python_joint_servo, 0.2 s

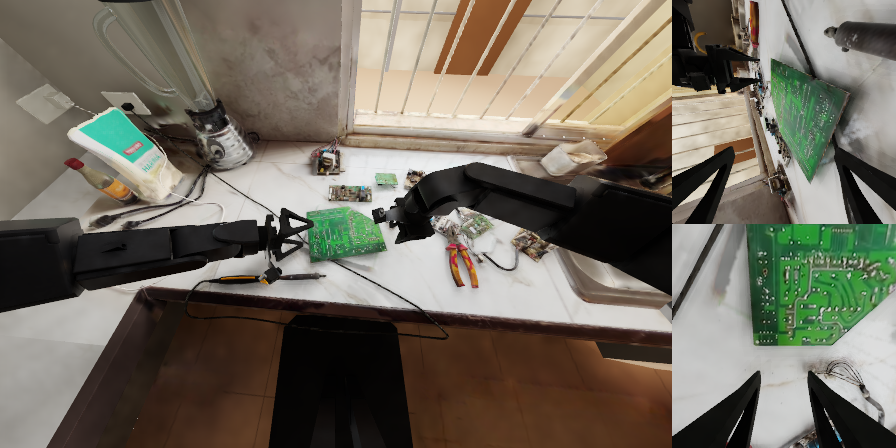R joints -51 42 75 -101 -54 42 69, 450 -135 44, -2 21 -98, 99 16 1, 46. L joints 47 -58 -95 109 -43 6 8, 431 108 67, 29 -87 -40, -12 38 -92, 98. Torso joints 13. Base. Camera 218 24 492, 50 0 -87, 1 -100 0
right.servo_j([-0.894, 0.734, 1.308, -1.767, -0.936, 0.731, 1.203])
right.gripper.move(0.046)
left.servo_j([0.817, -1.005, -1.655, 1.898, -0.754, 0.102, 0.137])
left.gripper.move(0.098)
torso.move(0.013)
base.move(0.000, 0.000, 0.000)

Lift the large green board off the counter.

right.servo_j([-0.889, 0.723, 1.310, -1.750, -0.927, 0.734, 1.195])
left.servo_j([0.817, -1.005, -1.655, 1.880, -0.754, 0.112, 0.144])
left.gripper.move(0.100)
